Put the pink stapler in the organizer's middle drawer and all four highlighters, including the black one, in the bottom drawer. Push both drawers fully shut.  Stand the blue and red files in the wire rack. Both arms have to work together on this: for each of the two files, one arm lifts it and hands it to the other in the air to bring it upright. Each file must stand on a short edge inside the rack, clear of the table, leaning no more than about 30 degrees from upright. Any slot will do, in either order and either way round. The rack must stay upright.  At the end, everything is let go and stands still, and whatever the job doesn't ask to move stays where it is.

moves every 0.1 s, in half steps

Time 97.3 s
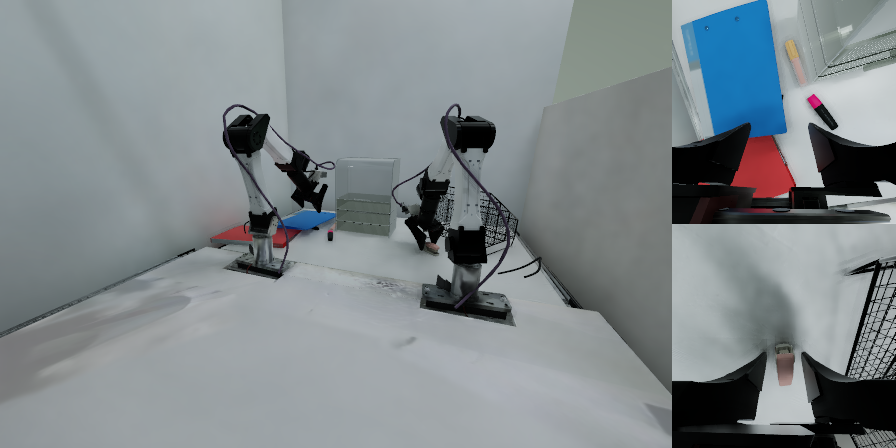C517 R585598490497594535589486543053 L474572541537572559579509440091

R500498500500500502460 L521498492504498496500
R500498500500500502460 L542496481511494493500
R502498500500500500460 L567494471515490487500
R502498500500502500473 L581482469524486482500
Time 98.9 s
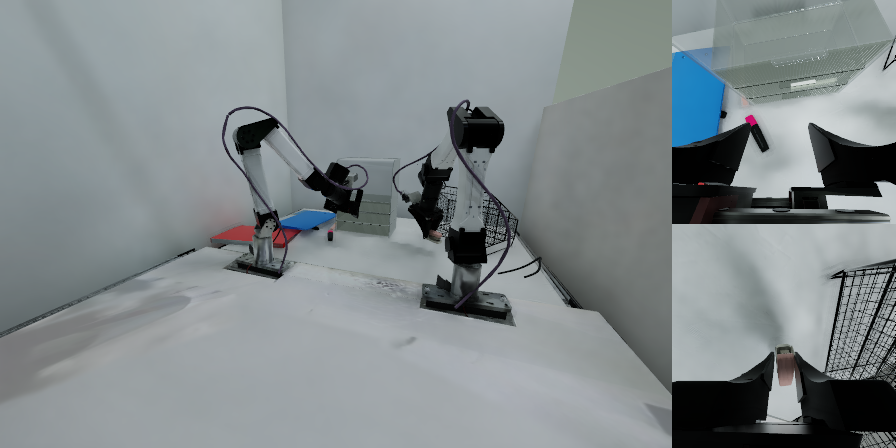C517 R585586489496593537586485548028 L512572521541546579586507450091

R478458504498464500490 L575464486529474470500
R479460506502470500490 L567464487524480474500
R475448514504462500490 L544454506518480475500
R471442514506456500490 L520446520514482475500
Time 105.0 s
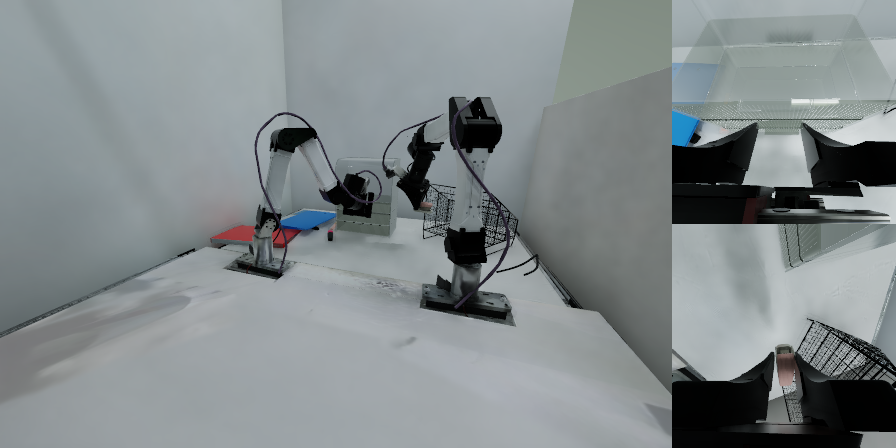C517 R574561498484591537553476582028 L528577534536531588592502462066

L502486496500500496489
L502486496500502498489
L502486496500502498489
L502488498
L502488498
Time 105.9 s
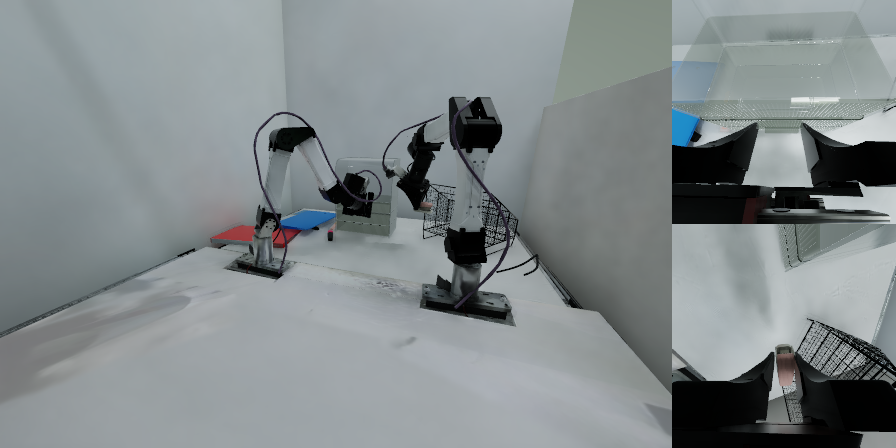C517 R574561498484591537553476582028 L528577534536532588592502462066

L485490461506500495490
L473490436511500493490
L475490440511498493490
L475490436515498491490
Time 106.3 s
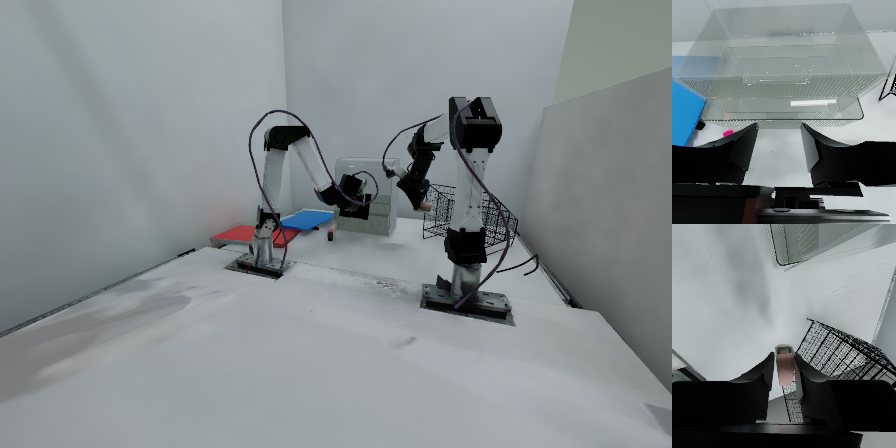C517 R574561498484591537553476582028 L524577527536531588592502461066

L475490434517498491490
L475490436517498491490
L474490432517496489490
L475490436515496489490
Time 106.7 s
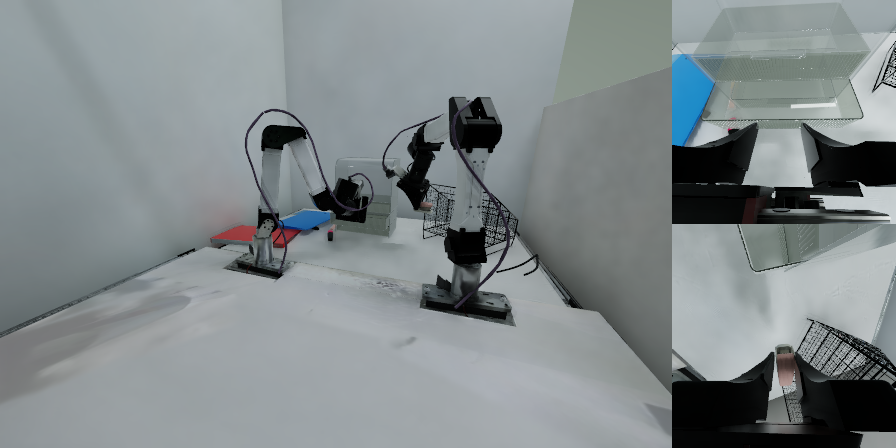C517 R574561498484591537553476582028 L521576518537526589592503461066

L473490436515498491490
L480490454513498491490
L483490462511498493490
L487490467511498493490
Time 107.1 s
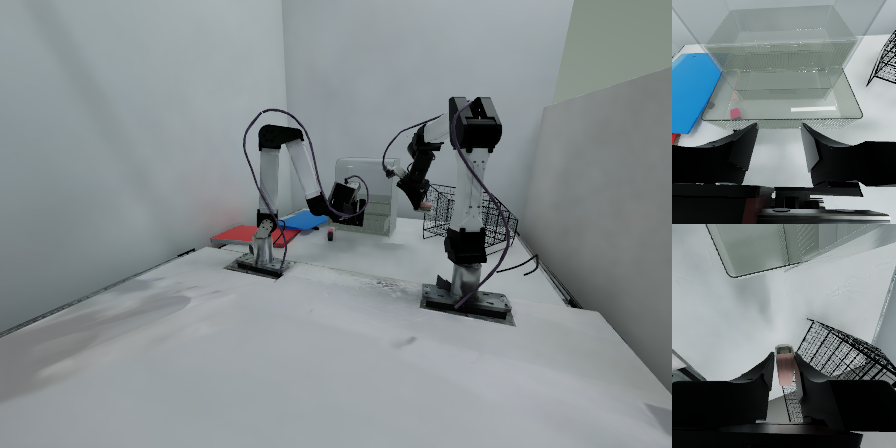C517 R574561498484591537553476582028 L518576510537522590592503461066

L487490467509498493490
L487490467509498493490
L488490473509498493490
L488490475509498493490
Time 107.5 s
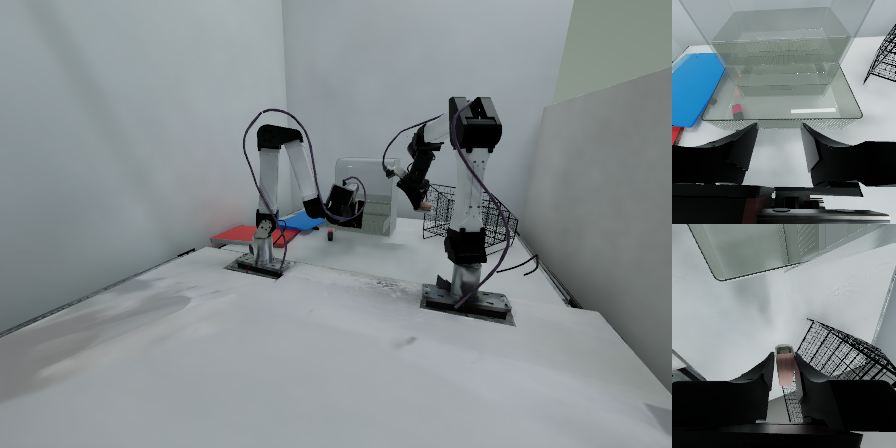C517 R574561498484591537553476582028 L516576505537519591592503461066

L490492477507498493490
L490492477507498493490
L490492479506498495490
L491492483506498495490
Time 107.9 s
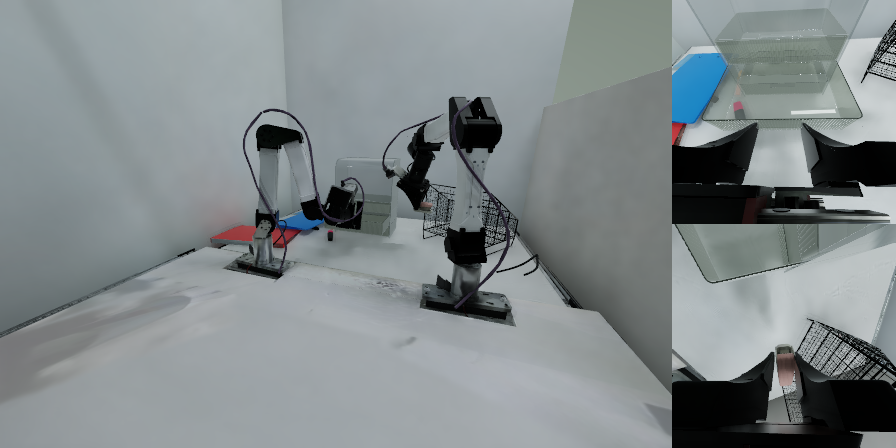C517 R574561498484591537553476582028 L515576503538517591592503461066

L495492490504498494490
L495492494504498494490
L497492494504498494490
L497492494504498494490
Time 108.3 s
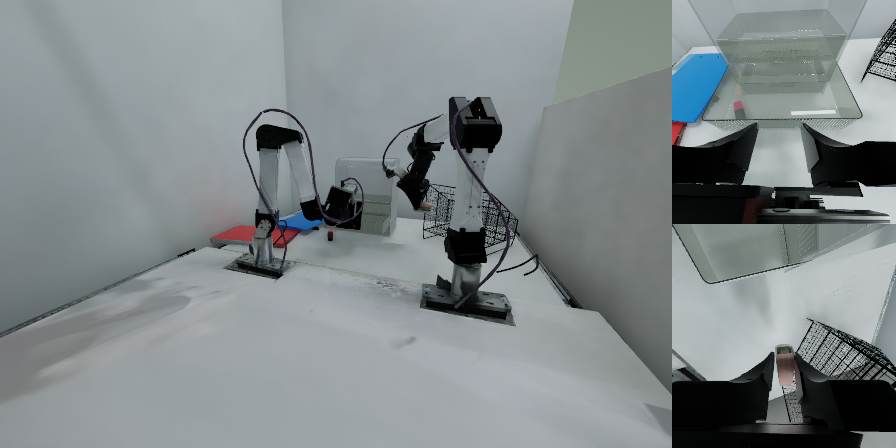C517 R574561498484591537553476582028 L515576502538517591592503461066

L497492494504498494490
L496492496504498494490
L498494498
L500496500
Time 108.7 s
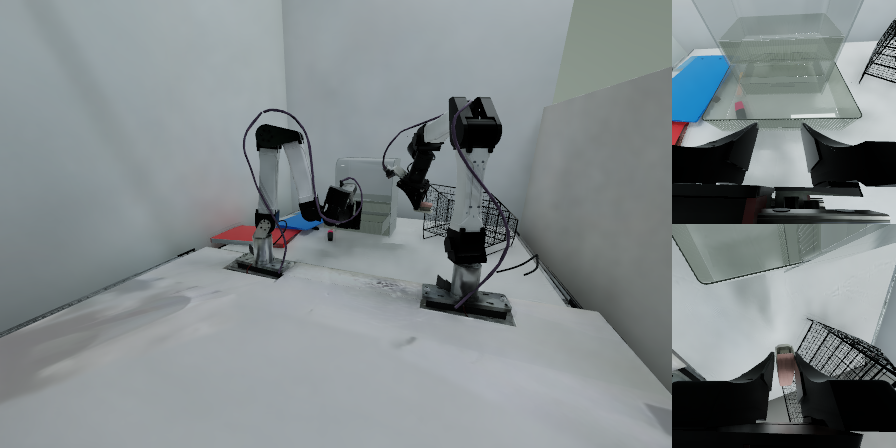C517 R574561498484591537553476582028 L514575501538515591592503461066

hold
hold
hold
hold
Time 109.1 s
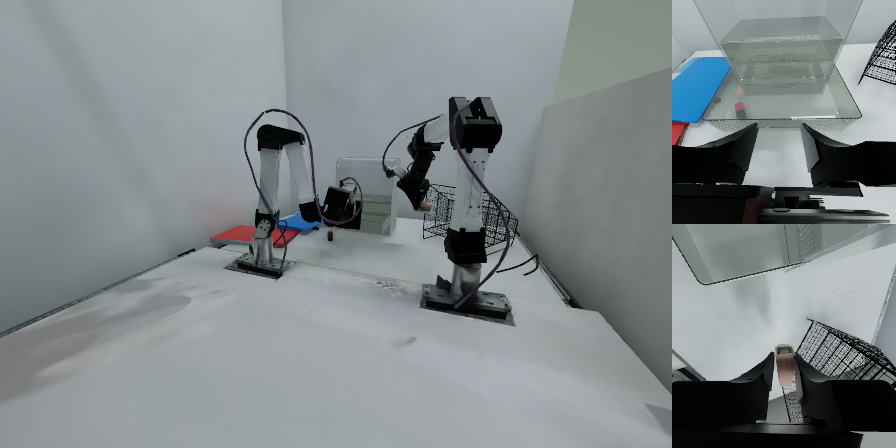C517 R574561498484591537553476582028 L514575501538514592592503462066

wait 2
R481500506
R465500513
R438502521498500500490 L500504502
R419500529 L500504502
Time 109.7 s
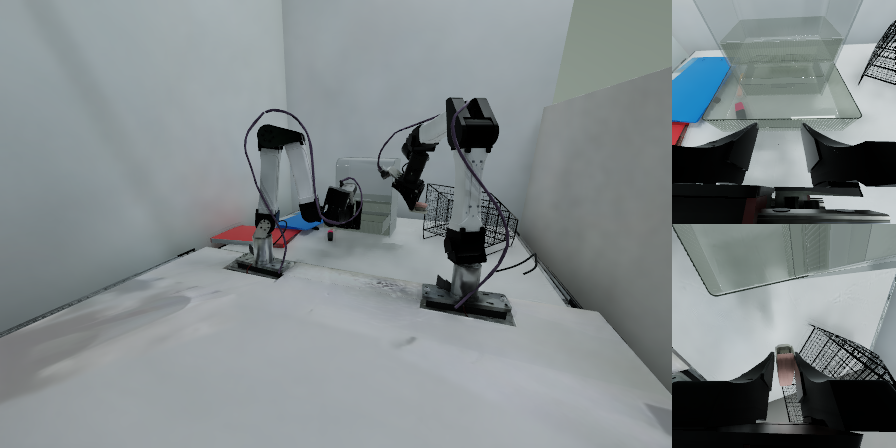C517 R568562500483592536550477583028 L514575501538514592592503462066

R417500533498506502490 L500506502
R417500531496508502490 L500504502
R421500530496510502490 L500506502
R424500524496510502490 L500506502
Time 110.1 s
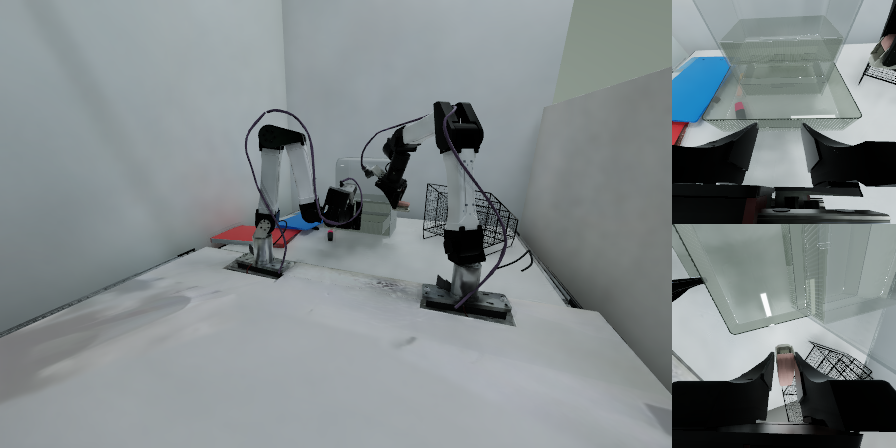C517 R555562506482591536550477584028 L514575501538514592592503462066

R422504518494508501490 L500504502
R422504516492508501490
R424504518492508499490
R424506518490508499490
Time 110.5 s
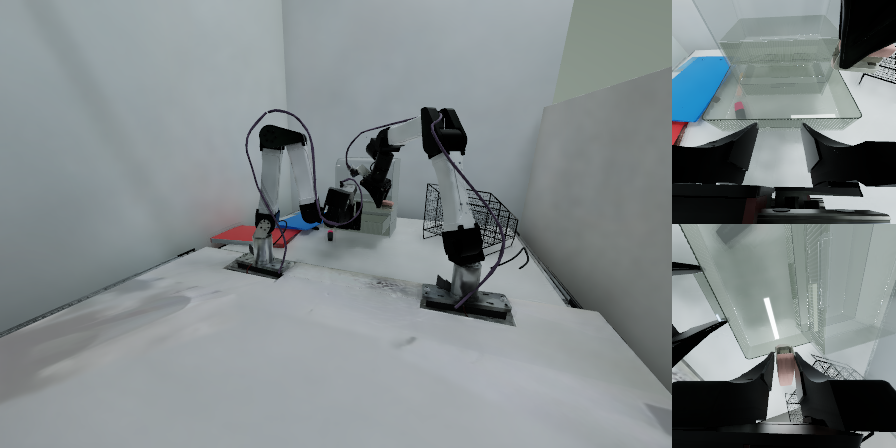C517 R539562511480591536550478584028 L514576501538514592592503462066

R425508514490508499490
R429508512490508499490
R443532509490508497490
R459552509490508497490
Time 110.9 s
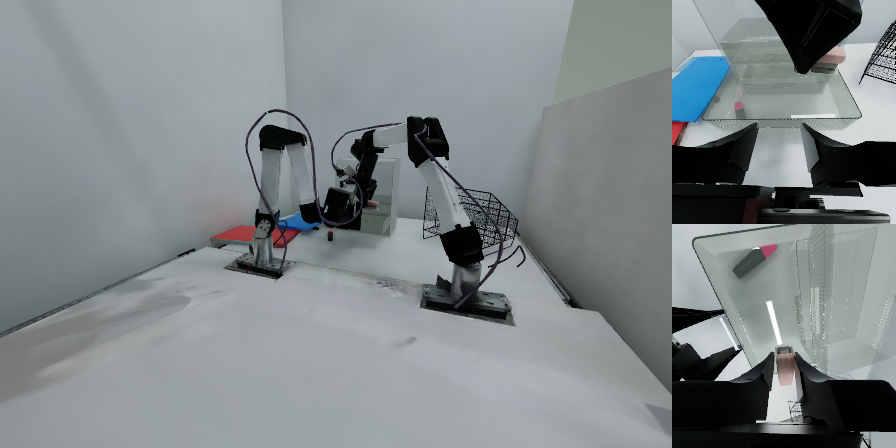C517 R527564515478591534550480584028 L514576501538514592592503462066

R480554502490508495490
R492554505494508496490
R495542510500506498490
R493536511
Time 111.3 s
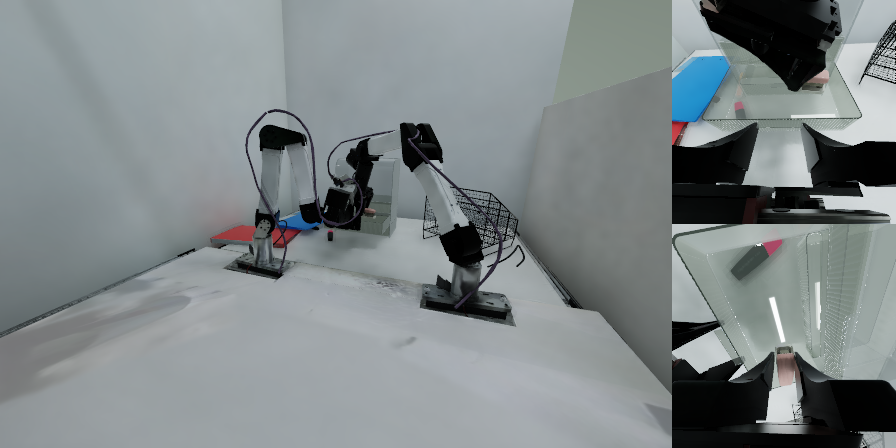C517 R525572516481593532552482584028 L514576501538514592592503462066

R495542508
R498542504
R498540502
R500536500
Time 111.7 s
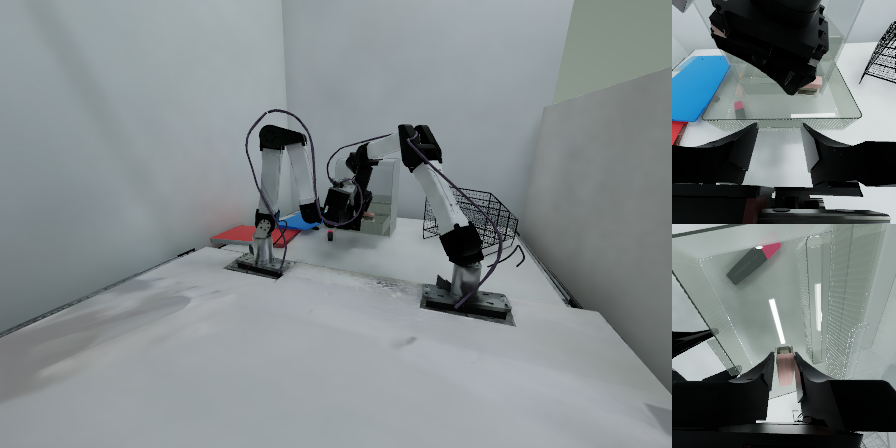C517 R524576517480592533552482584028 L514576501538514592592503462066

R500534500
R500534500
R500536498
R502534496
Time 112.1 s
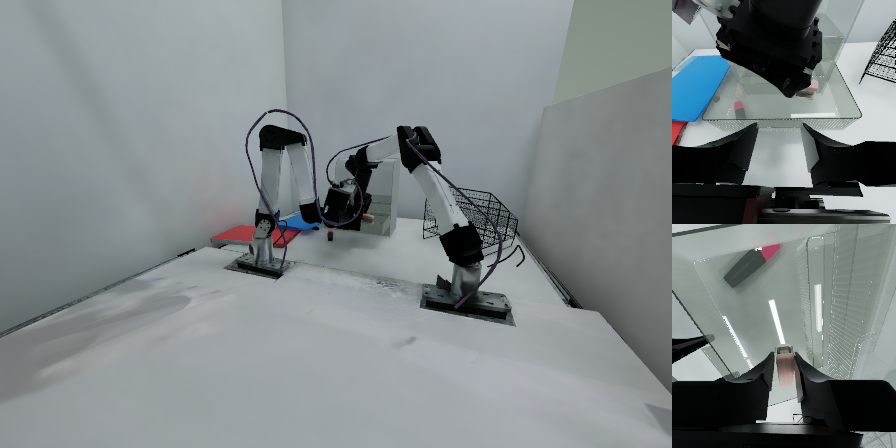C517 R524578518480592533552481583028 L514576501538514592592503462066

R502528494
R502522494
R502518494
R505518492
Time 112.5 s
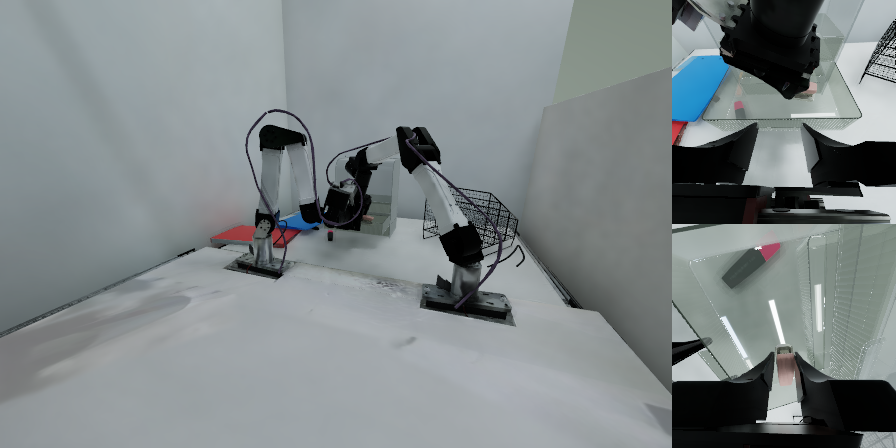C517 R524579519480592533552481583028 L514576501538514592592503462066

R505516492
R502512494
R500506498
hold
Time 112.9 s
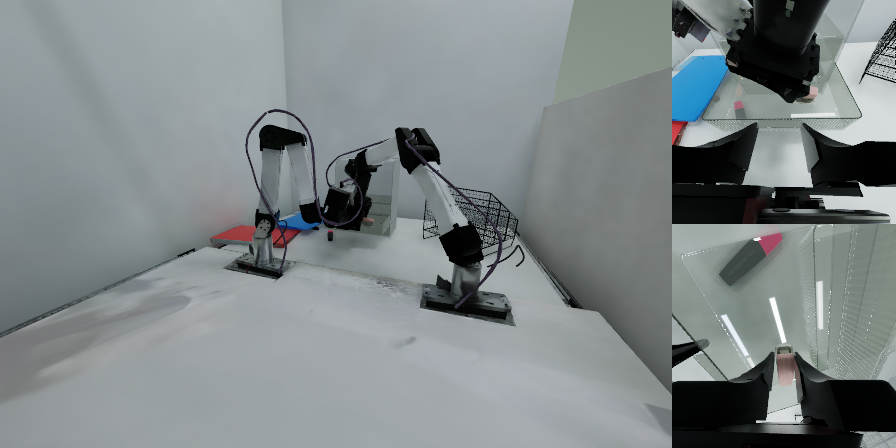C517 R524582518482593532553482583028 L514576501538514592592503462066

hold
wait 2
R500498500500500500514
R500498500500500500510
R500498500500500500509
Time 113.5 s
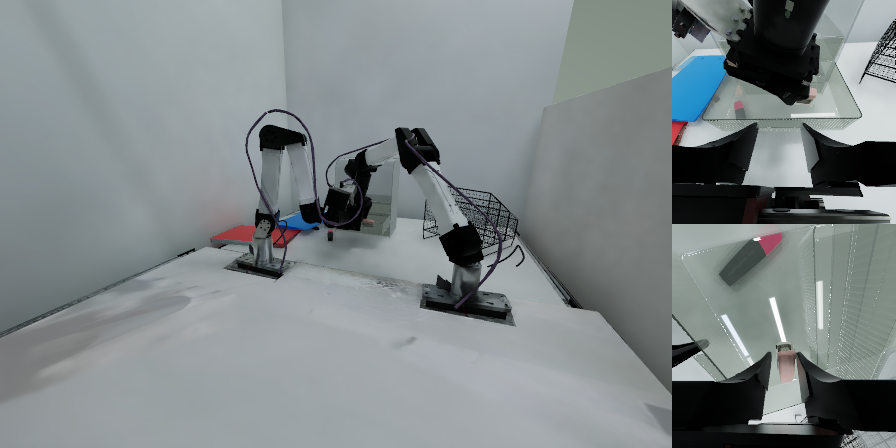C517 R524582518482593532553482583038 L514576501538514592592503462066

hold
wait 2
R502480496
R505460492
R509430487
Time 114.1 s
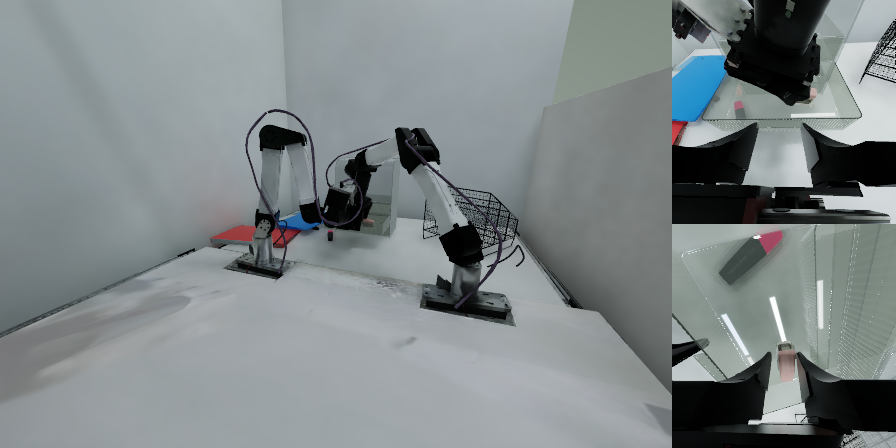C517 R524581517482593531553482583038 L514576501538514592592503462066

R511402485
R511386483
R533392467
R555404446
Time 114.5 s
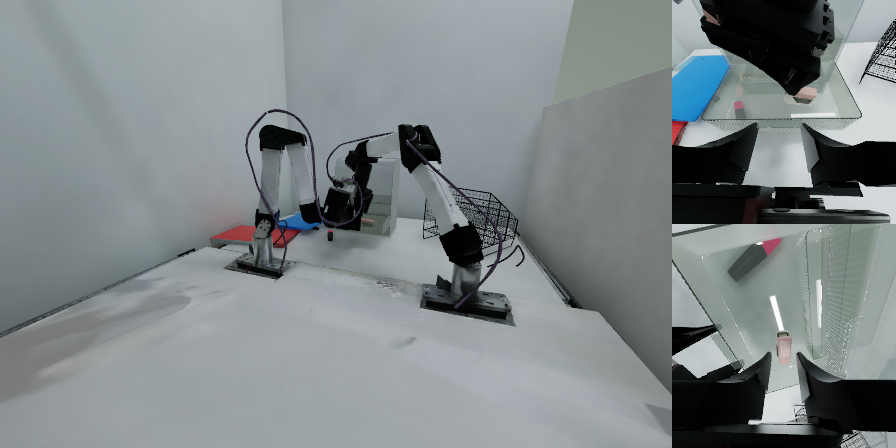C517 R525572515482593531553482583038 L514576501538514592592503462066

R570418436
R580436432502498502508
R585454439502498500508
R587468441502498502507
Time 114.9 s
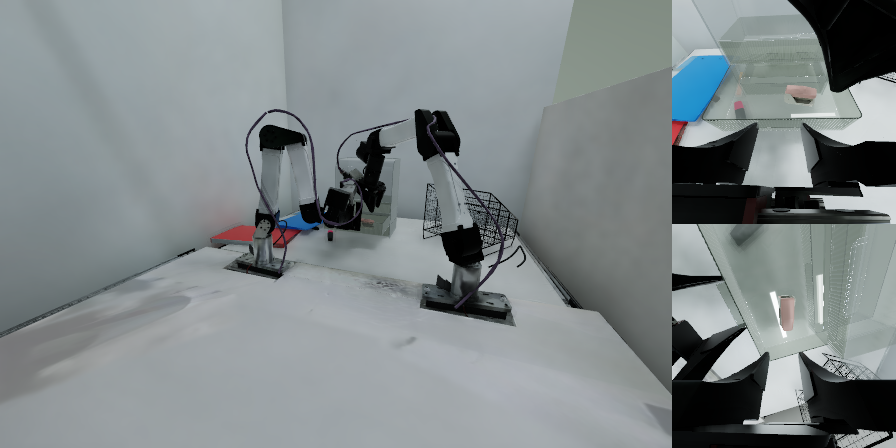C517 R535565506484594531554482582044 L514576501538514592592503462066

R557474463504496504500
R551470466505494506506 L503498508498500500490
R551470464507494507506 L508498519
R564472449506494504500 L512498527496502502490
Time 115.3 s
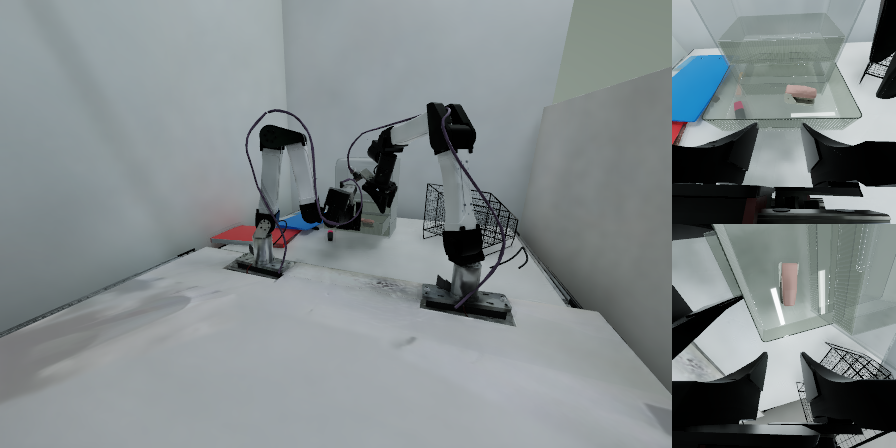C517 R544564499484594530554483582050 L514576502538514591592503462066

R551472460506496504500 L512496523
R549468464507494507505 L519496536494500501490
R552474458505494506505 L524494546492500503490
R567482443502494504500 L531494561490500505490
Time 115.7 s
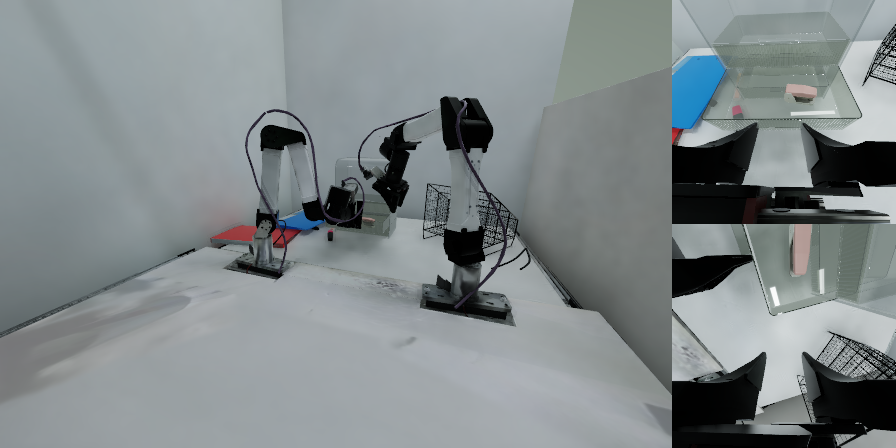C517 R555561491484594531554482582054 L516576507538517591592502461066

R554478458504494504500 L526494546490500503490
R552476456504494504506 L526494548490500503490
R552482448502492504506 L526492550490500503490
R566490433498492504500 L531490561490500505490
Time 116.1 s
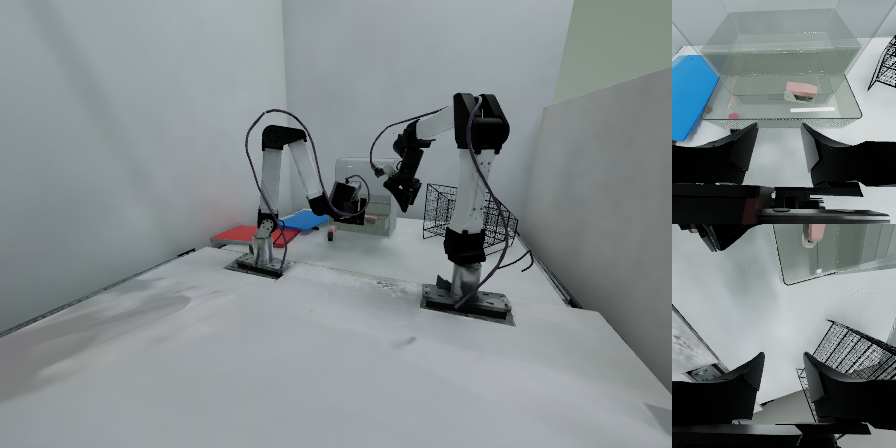C517 R562559487483593534555480581060 L519576514538521590592502461066

R553488446498494504500 L526490548492500503490
R527488464498492504500 L530490553492500505490
R504496478496490504500 L529492557492500505490
R497504482494490503500 L533490563492500505490
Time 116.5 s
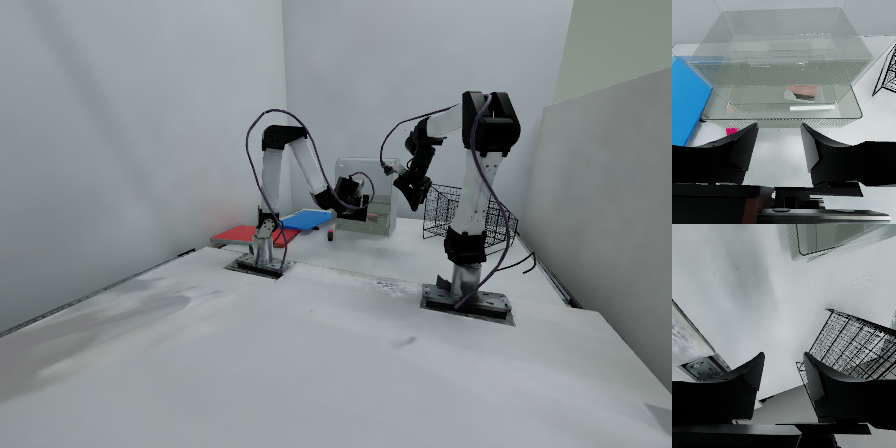C517 R569557482483592535555479581060 L522576521537527589592502461066

R497504482496494504500 L528492548494500503490
R497504484496494504500 L525494542
R497502484496496502500 L521494538
R499496490 L523494540
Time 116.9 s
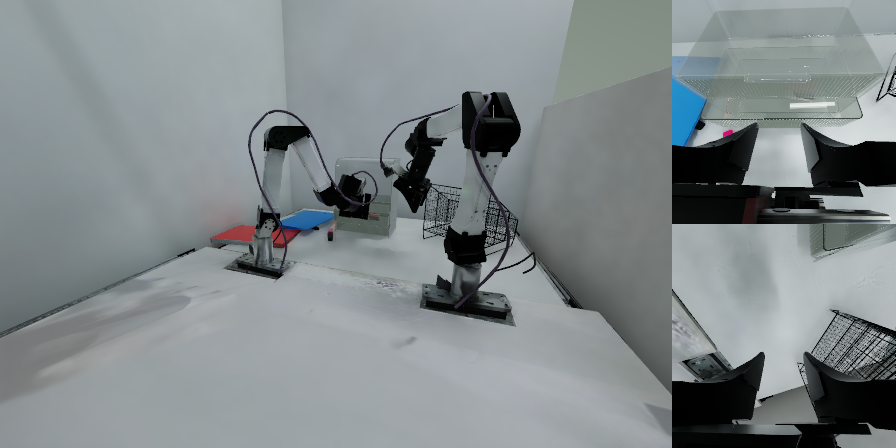C517 R569558480482593532553482583060 L524576527537530588592501461066

R500494494 L521490534
R500496498 L519488532
L520488530
L519488532
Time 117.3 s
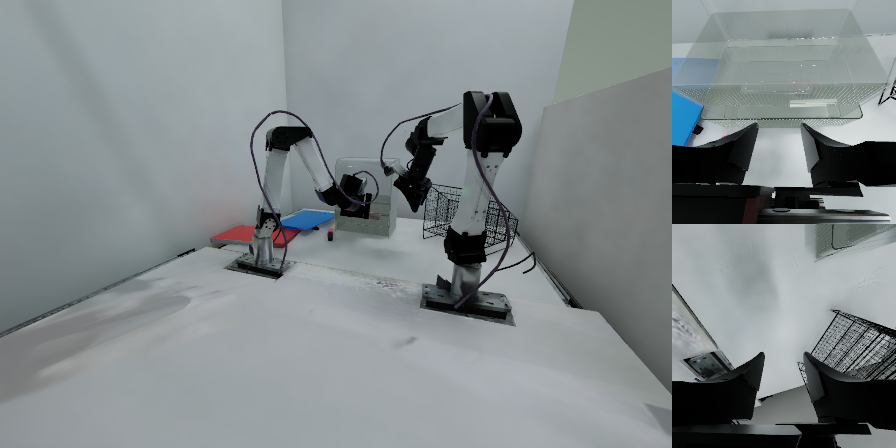C517 R568557480481593532553482583060 L525576529537531588592501461066

L521488534
L521488534
L518488528
L516488521
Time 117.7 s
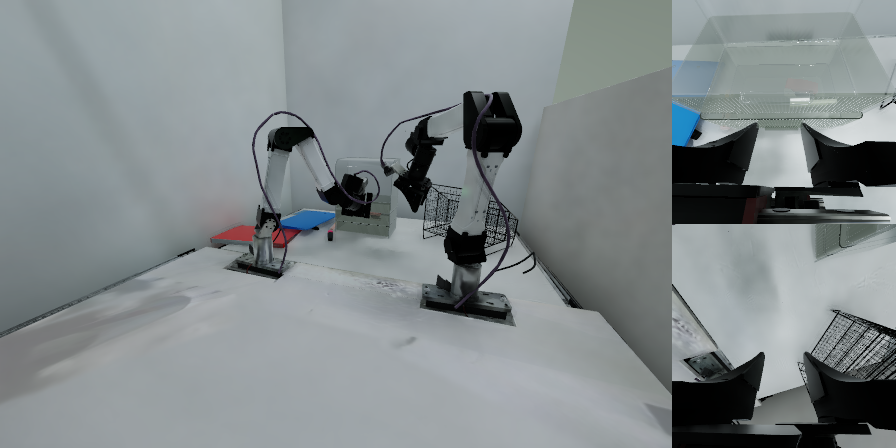C517 R568557480481593532553482583060 L527576532537531588592501461066

L513488517
L513488517
L513488517
L513488517
L513488513
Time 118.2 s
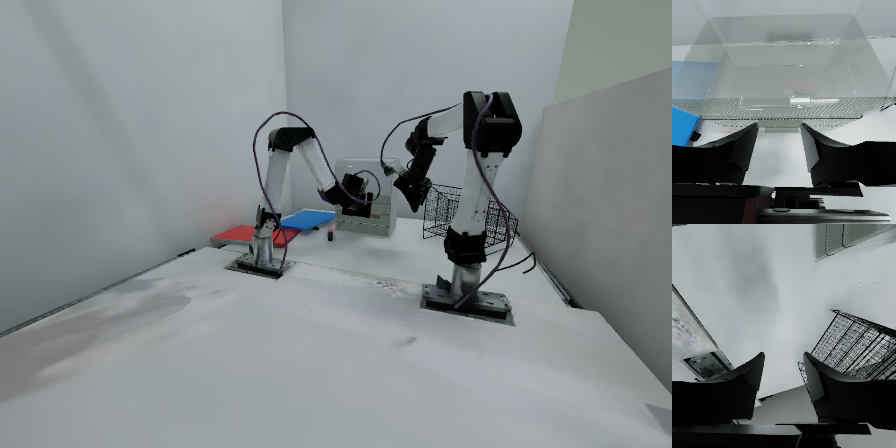C517 R568557480481593532553482583060 L527576533537531588592501461066

L509488509
L506490504
L504490502
L504490502
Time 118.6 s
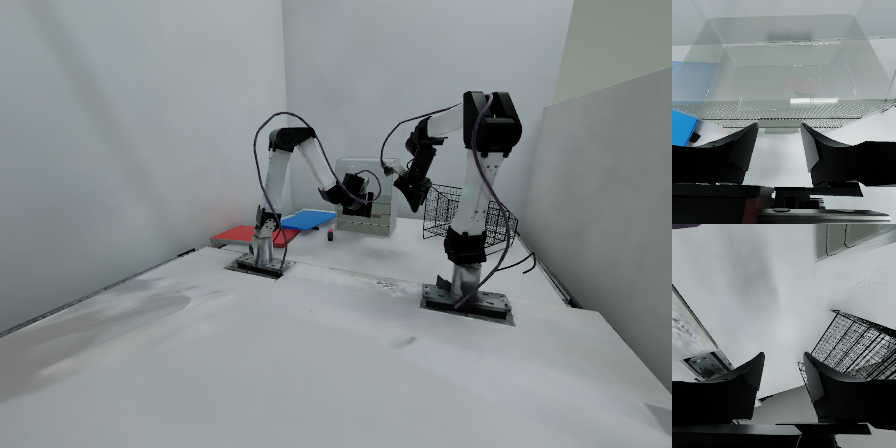C517 R568557480481593532553482583060 L528576534536531588592501461066

L504490502
L504490502502500500518
L504490502502500500518
L502492502502500500515
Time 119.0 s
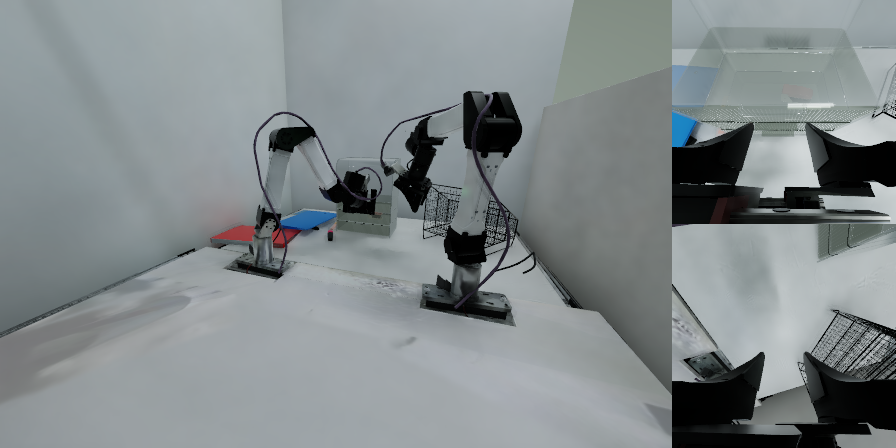C517 R569557480481593532553482583060 L530573535538528588592498461082

L488512497499500508500
L481524492497500514500
L483524493497500514500
L483524493497500512500
L478520480497500512500
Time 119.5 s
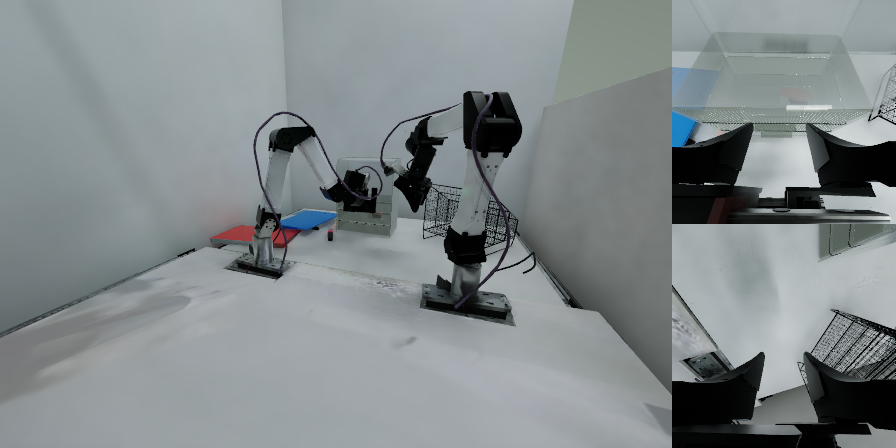C517 R569557480481593532553482583060 L531572535538527589592497461082

L473516468497500512500
L454512444497500518500
L438516427496500526500
L443528431494502528500
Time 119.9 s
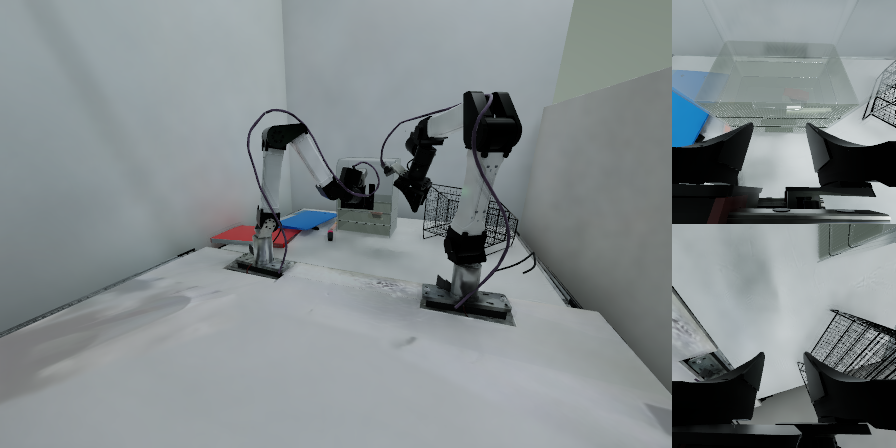C517 R569557480481593533553482583060 L527566530538523589592497461082

L432550450492500544500
L418570471493498558500
L403588478494498572493
L397588479496500578493
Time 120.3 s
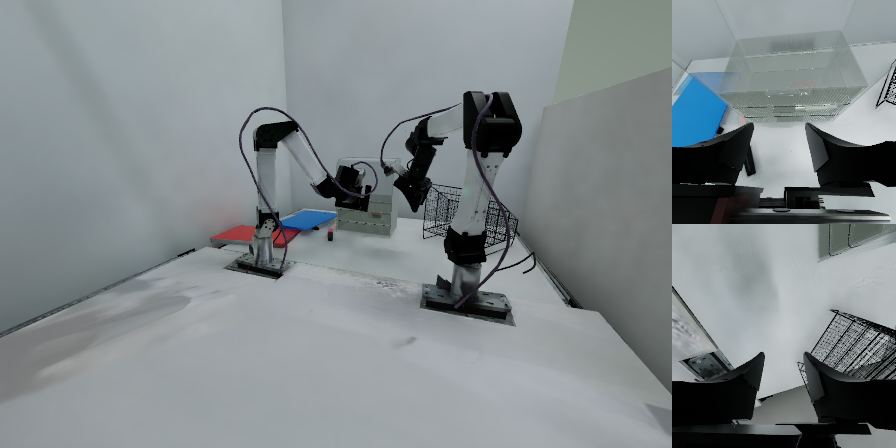C517 R569557480481593533553482583060 L522566527535526590592507462081

L397582483496500578491
L397578483496500578500
L395576485495500580494
L391576487497500580500
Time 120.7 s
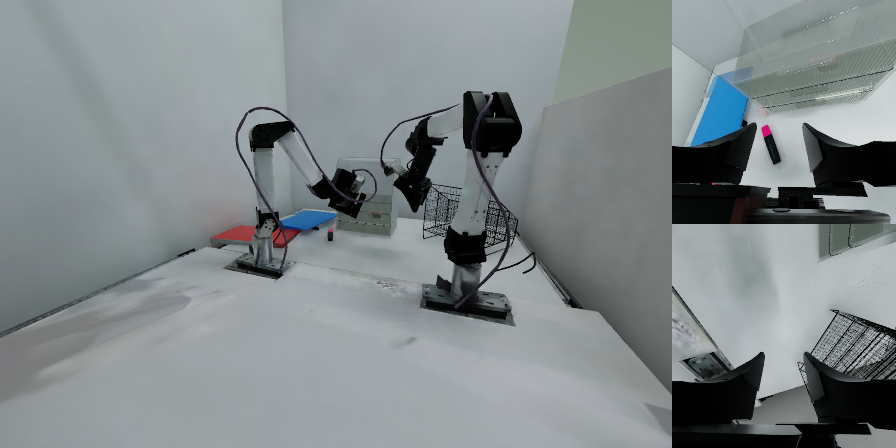C517 R569557480481593532553482583060 L512571526529532590587531462072

L389574487497500580495
L389572487497498580500
L389566487497498580494
L391562489498498578500
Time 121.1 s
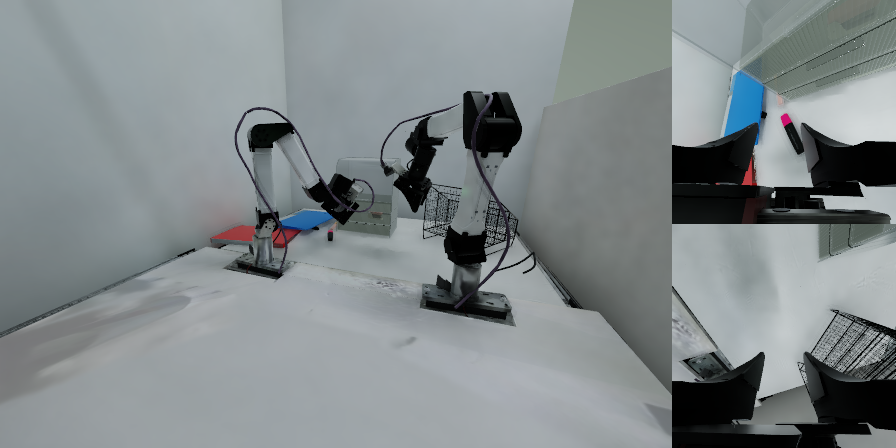C517 R569557480481593532553482583060 L502575526520535591575554463066

L387562487498498578494
L387560487498498578500
L391558487498498578494
L393554489500498576500
